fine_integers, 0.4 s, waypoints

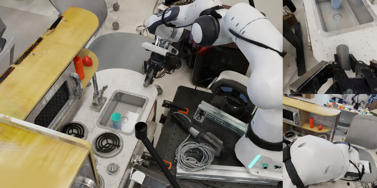R 524 -358 32, 12 67 -73, 98 -20 -2, 27. Camera 174 659 1043, 25 -65 -72, -93 -36 0
52443,-35829,3192,-19856,-16032,-7552,2697

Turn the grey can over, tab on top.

53769,-34494,1545,-19426,-16334,-7773,0
